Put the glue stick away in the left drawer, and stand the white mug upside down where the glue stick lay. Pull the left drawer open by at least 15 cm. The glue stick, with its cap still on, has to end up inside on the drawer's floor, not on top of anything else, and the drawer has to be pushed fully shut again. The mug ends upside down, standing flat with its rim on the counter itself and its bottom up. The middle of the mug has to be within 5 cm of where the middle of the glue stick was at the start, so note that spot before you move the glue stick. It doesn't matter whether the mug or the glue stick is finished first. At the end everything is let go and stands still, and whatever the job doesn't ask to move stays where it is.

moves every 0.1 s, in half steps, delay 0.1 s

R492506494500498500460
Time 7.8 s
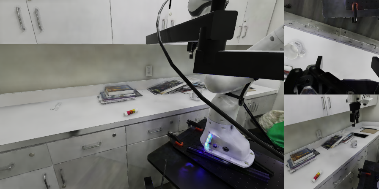C520 R585521468508600504421509439087e618462352

R482512491502496499460
R454528478506488498460
R429542466508482499460
R395562448515476499463
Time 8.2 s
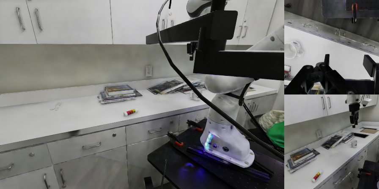C520 R581524467509599505424510435054e619463352

R372578433517470500473
R355590420519468500483
R351596415520466502493
R348598414520464502500
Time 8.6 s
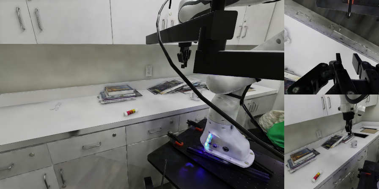C520 R560536457510599513437517424026e622465351

R351598415520464502500
R352596417520464502500
R350596419519464500500
R349598422516464498500
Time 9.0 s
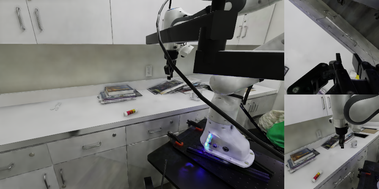C520 R539548446507597524452525416026e624465353

R345600423514464497500
R342602425512464498500
R339604423511464496500
R335606425513464495500
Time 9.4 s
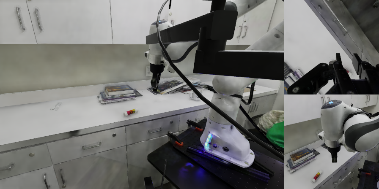C520 R515564433501594535472534410026e612457362

R328606423515462495500
R323606427513464495500
R322608427511464494500
R318608431507466495500
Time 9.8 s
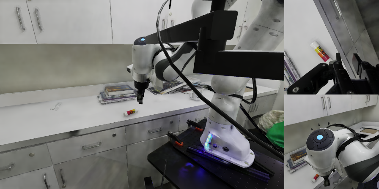C520 R493579421496588547493547412026e589453375

R316610429503468497500
R318612435503470497500
R322614440503472497500
R326618445505474496500
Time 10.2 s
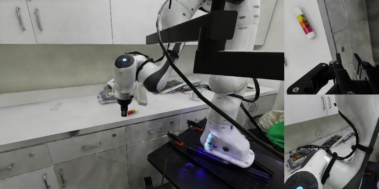C520 R469592411487586550511551415026e563458395

R331622449507476495500
R339624459509478497500
R343624469511480496500
R352622484512484498500
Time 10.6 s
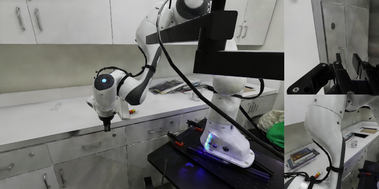C520 R447609403482585550524553419026e540474407

R359618497510486499500
R381604510510488499500
R396592518508490497500
R423566521508494497500
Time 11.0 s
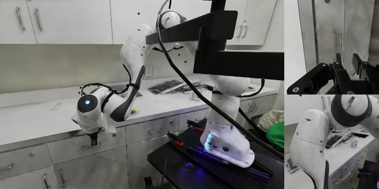C520 R431625402479583551529555422026e526491409

R442544521506496498500
R461522516506496500500
R474506511506496500500
R482498510506496500500
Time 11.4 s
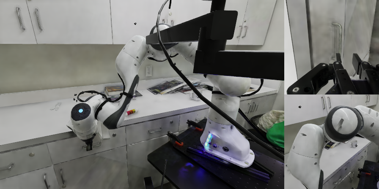C520 R425631403479583551530555422026e521500409

R488494508506496500500
R490494508506496500500
R493496509506496500500
R494496508506498498500
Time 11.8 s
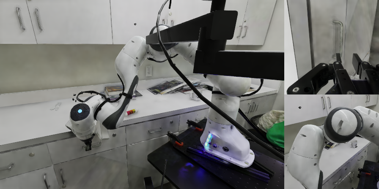C520 R424631403478583551530556423026e521500409

R496498506
hold
hold
hold
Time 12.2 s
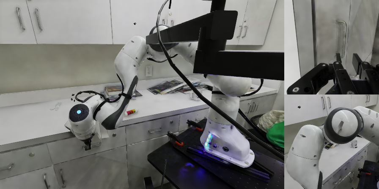C520 R423630404478582553531557424026e521500408

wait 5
R502510506
R502520512
R499548528
R496572542
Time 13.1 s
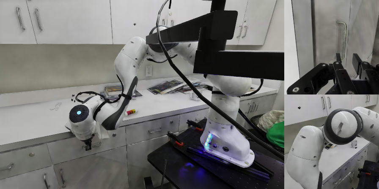C520 R424632406480582554531557424026e520503408

R490586548
R484594546
R479582537498498505500
R476568528496498506500
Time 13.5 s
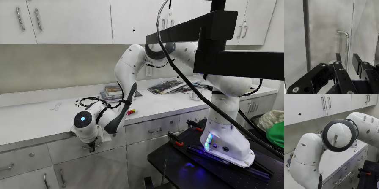C520 R425643414481582555531558424026e518509410

R476546515496498506500
R477530506496496506500
R480516498498496505500
R483508495498496505500
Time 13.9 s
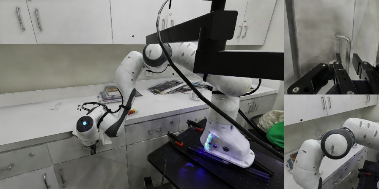C520 R423650417482582554530557424026e517515411

R487504494498496505500
R489502493498496505500
R492502494498496505500
R492502494498496505500
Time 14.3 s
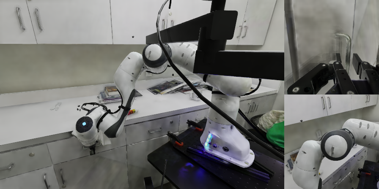C520 R422650417481582554530557424026e517516411

R494502496
R497502497
hold
hold
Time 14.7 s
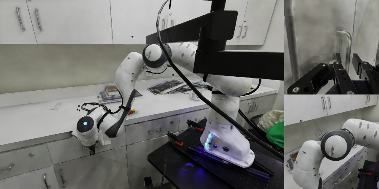C520 R422650417479582553531557424026e517516411

R502500499500502500474
R502500499500500500474
R502500499500500500477
R502500499500500500488
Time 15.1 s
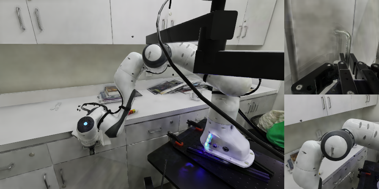C520 R421651416478582553531557424009e517516411

R503498497500500500492
R504498494500500500492
R511498477500500500492
R518498462
R530498430
R541500401
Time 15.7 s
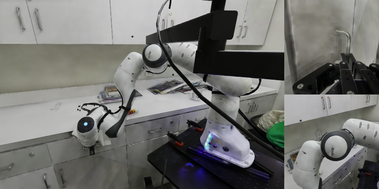C520 R422651415478582553530558424009e516515409

R554500371
R562500351
R568500338
R570500333
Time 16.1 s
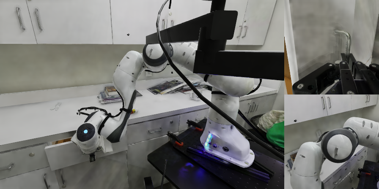C520 R428651401478580555530559425009e515513403

R571500329
R571500329494500496492
R567500341494500496492
R561500353494500496492
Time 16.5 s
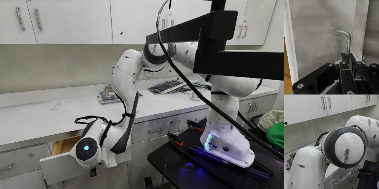C520 R435651383477580555530560426009e515510395

R547500386494500496492
R536498415494500496492
R522498450494500496492
R513498472494502496492
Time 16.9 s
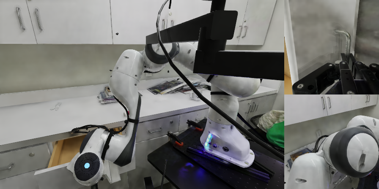C520 R442651367477580555530560425009e514510388

R507498485494502496492
R508498487496502495492
R508498487494502496492
R508498487494502496492
R508498487496502495492
R508498487496502495492
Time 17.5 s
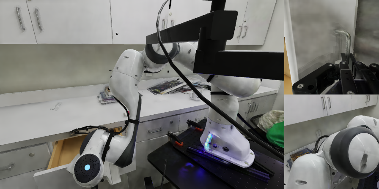C520 R442651366477581555530559425009e514510387

R506498487496500495492
R506498492
R503498497
hold
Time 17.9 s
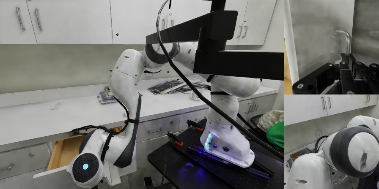C520 R443651364479582553530557423009e514510388

R499498504
R498498507
R498498505
R498498505
R498498505
R498498505
R498498505
R498498505
R499498504503500501518
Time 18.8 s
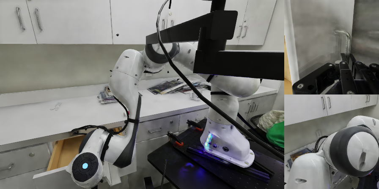C520 R443651364479582553531557424009e514510388

R499498504503500501518
R499498504503500501517
R499498504501502502507
R501492502
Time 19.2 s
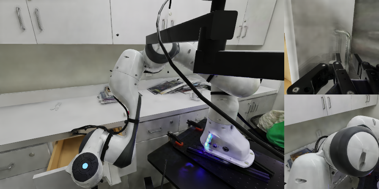C520 R443651364479582553531557424027e514510388

R503484497
R510462486
R519440476
R537400478
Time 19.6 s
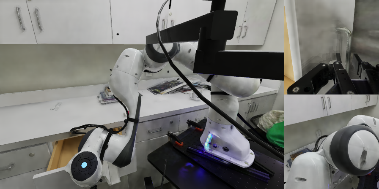C520 R442648362478583552531556423026e516506388

R552368486
R567340508
R576326530502498499500
R581332560501496497500
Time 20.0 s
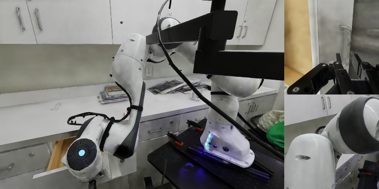C520 R447629358479583552530556423026e522493389

R584342581499496496500
R580368605492494494530
R576392619487492492530
R570420645481488490527
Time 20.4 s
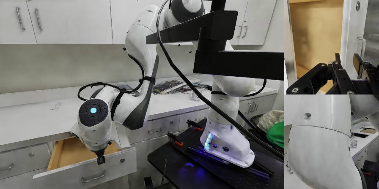C520 R455608370480585549534553422039e537474395

R568438661476486487517
R563456671474484486508
R558466675472482487500
R551472675473482488500
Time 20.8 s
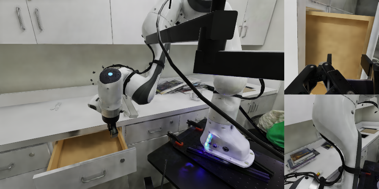C520 R463601397486592537544539419056e553463402

R546476672471482489500
R540480673471482489500
R536480674471480489500
R532482675471480489500
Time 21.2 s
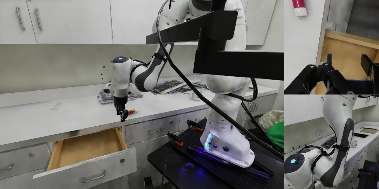C520 R471599426492597521554522418056e564460409

R526482675469480490500
R516484658471480489500
R508488642473482488500
R494496598476486492500
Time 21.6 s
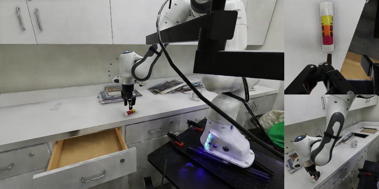C520 R478596453498600509562508422056e569461418

R487500564480492497500
R480502528485496499500
R480500509489498500500
R483498500494500500500
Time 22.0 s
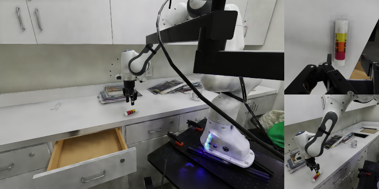C520 R478596462500600502566501424056e570464425

R484496497
R487496498
R489496500
R492498501
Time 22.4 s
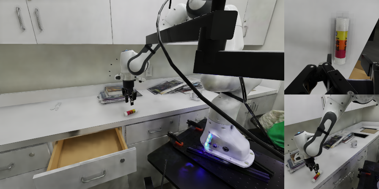C520 R477596461501600501566500425056e569465426

R494500502
hold
hold
hold
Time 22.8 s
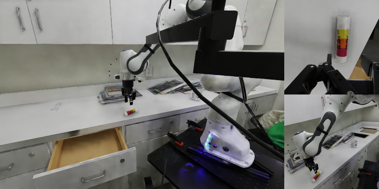C520 R476596461500600500565500424056e569465427

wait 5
R505508502
R508516504
R513542508
R519568512
R519590517
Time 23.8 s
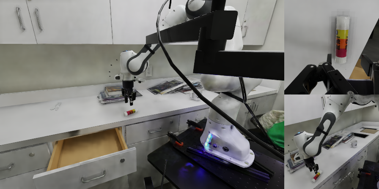C520 R478598462501600498565498424056e569467429

R512602515
R503594508
R496580501506500504500
R492554501506502504500
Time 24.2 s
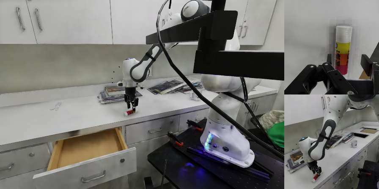C520 R481611463501600497565497424056e567472434

R489534504508502504500
R489518506507502502500
R490510508507500502500
R491508510507500502500
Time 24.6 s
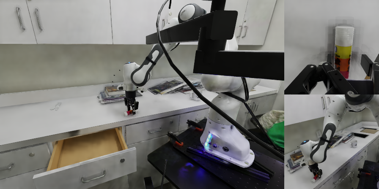C520 R480615462501600497565497424056e565474436

R493510509507500502500
R494510508507500502500
R493510505505500502500
R494506502
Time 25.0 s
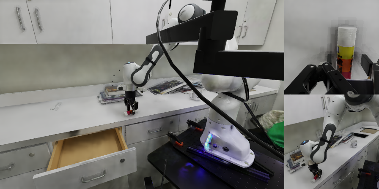C520 R480615463501600499565499424056e565474436

R496504501
hold
hold
hold
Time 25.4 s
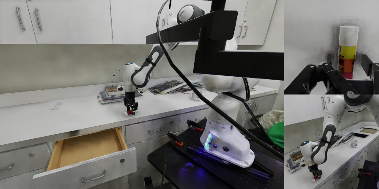C520 R479616463500600500565500424056e564474436

R500498500500500500460
R500498500500500500460
R500498500500500500460
R502498499500500500460
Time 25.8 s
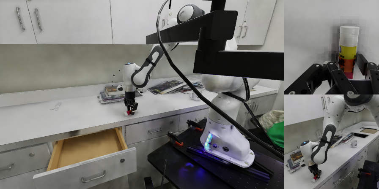C520 R479616464500600500565500424033e564474436

R502498499500500500468
R502498499500500500471
R501490497500500500471
R501482497500500500471
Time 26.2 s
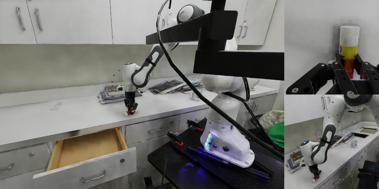C520 R479616464500600500565500424029e564474436

R495460493
R491436486500502500490
R476420468500506500490
R470414451499510496490
R449430423498514494490
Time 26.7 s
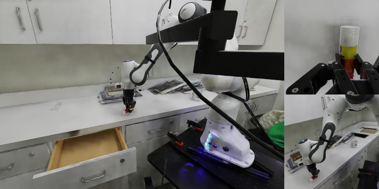C520 R474608461498600500564502423029e564472433

R430450399498518494490
R412474376498520494490
R403490365496522495490
R405504358496524495490
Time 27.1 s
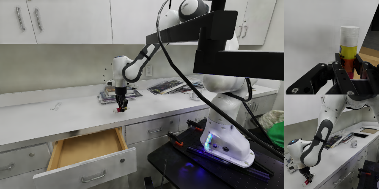C520 R461603445498600502557503418029e558471427

R409516358496526495490
R422526358496526495490
R431530359495526493490
R448530370497524492490
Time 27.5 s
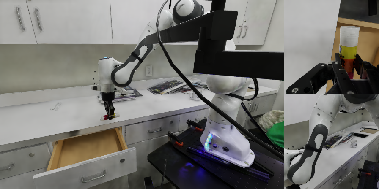C520 R448605421497600500547502412029e548474421

R456526382500522494490
R472520416500516494490
R484514448501512496490
R494508483502506495490
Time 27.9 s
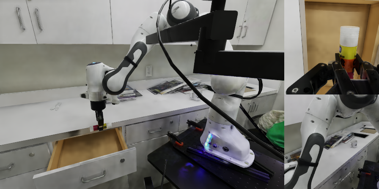C520 R442609403498600499539500408029e541477417

R501504502502504495490
R503502509
R503502508
R504500505
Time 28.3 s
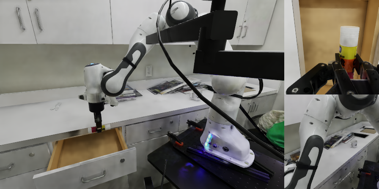C520 R441609403498600499537500407029e540478416

R506500504
R503500503
hold
hold
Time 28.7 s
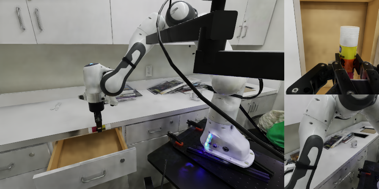C520 R442609403500600500537500407029e540478416

hold
hold
R502518499
R502536499
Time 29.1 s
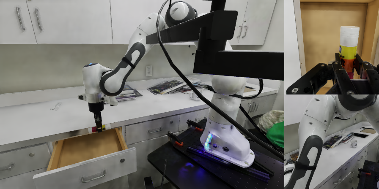C520 R442609403500600500537500407029e539478416

R500580500
R497618497
R492652494
R488672491495500504490
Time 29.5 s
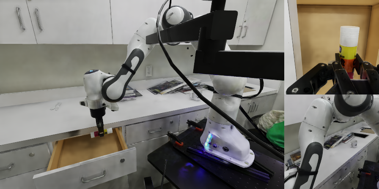C520 R443620404502600502538501407029e535483417

R484670491495500504490
R482658491496500506490
R478626493496502506490
R479598495496502508490
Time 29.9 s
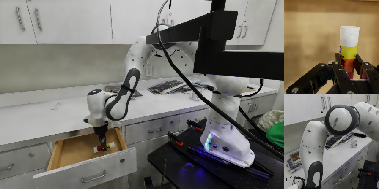C520 R445647404503600501538500407029e525499418

R479560495496502508490
R480536497498500507490
R484514497498500507490
R486504496
